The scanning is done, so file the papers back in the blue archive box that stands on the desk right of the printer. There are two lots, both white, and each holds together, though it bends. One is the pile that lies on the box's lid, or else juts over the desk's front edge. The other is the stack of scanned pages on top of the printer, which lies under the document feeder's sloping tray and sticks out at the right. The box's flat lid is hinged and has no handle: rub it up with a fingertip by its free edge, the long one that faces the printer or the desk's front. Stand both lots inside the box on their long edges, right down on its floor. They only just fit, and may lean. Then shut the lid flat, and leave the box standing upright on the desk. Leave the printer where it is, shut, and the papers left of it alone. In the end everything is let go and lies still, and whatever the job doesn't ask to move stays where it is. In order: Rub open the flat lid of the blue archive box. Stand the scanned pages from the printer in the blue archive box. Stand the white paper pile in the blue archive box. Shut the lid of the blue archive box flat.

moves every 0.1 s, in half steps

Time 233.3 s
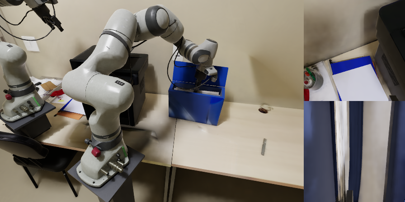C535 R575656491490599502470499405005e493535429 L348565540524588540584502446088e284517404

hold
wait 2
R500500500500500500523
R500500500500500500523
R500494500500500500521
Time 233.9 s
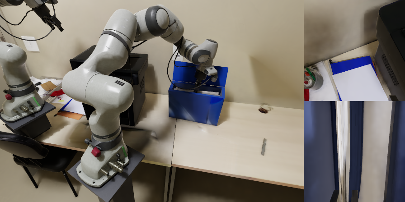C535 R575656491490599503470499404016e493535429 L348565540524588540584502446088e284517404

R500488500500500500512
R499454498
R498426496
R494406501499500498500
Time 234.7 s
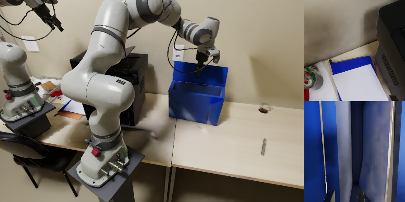C535 R575627496495600508470507405028e487522423 L348565540524588540584502446088e284517404

R493404528508500489500
R498412532507502488500
R498414541507502488500
R500446555505502493500
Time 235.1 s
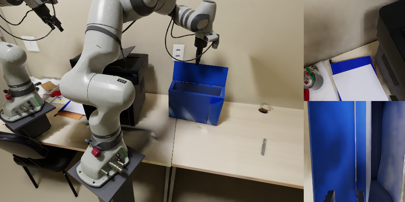C535 R574607505504599516471516406028e482515419 L348565540524588540584502446088e284517404

R505476562
R511500550499500498500
R509516542
R501522530
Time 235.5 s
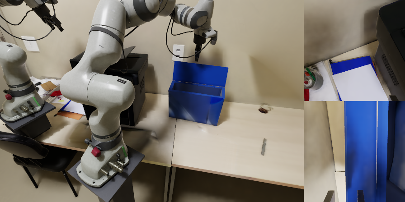C535 R575606516505598517471518406028e484521424 L348565540524588540584502446088e284517404

R505528529
R506518517
R502514504
R497514495
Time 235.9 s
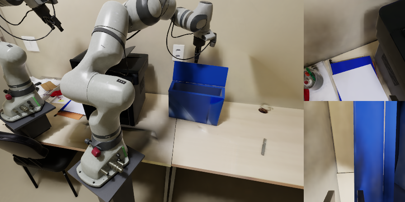C535 R576610519505598517471518406028e486525426 L348565540524588540584502446088e284517404

R496520495
R496518497
R498516496
R498516496
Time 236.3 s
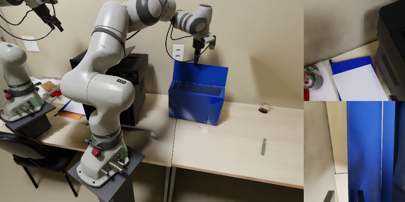C535 R576613518505598517471518406028e485525426 L348565540524588540584502446088e284517404

R499516498
R497514499
R499508498
hold
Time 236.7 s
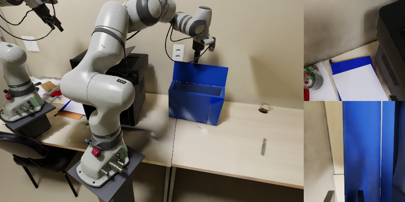C535 R575615518505598517471518406028e485524426 L348565540524588540584502446088e284517404

hold
hold
R491498471504500500500
R482496444510500497500
R475500425513500496500
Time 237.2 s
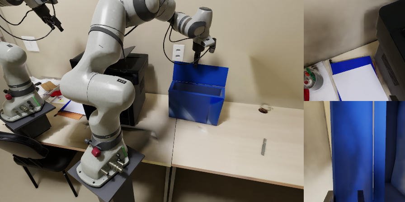C535 R574615511506597521471522407028e483519422 L348565540524588540584502446088e284517404

R471506427513500496500
R480512450509500496500
R483518451509500496500
R479522448513500496500
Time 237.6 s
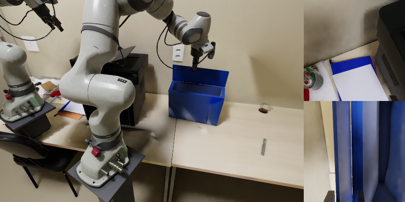C535 R570617500509595529471530409028e478509413 L348565540524588540584502446088e284517404

R481524447513500496500
R482528449513500496500
R484536457513500496500
R487538460512500497500
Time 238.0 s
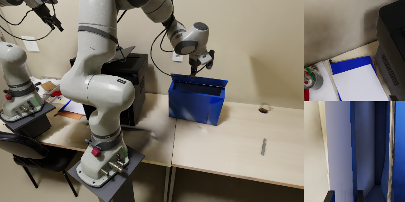C535 R567625489512592537472539412028e478504407 L348565540524588540584502446088e284517404

R487542464512500497500
R486542471514498497500
R490540474512500497500
R493538481505500497500
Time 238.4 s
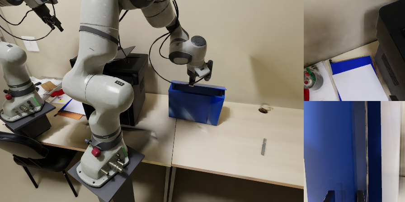C535 R564633482514589544473546415028e480504405 L348565540524588540584502446088e284517404

R496532495
R497534493
R498528492
R498518496
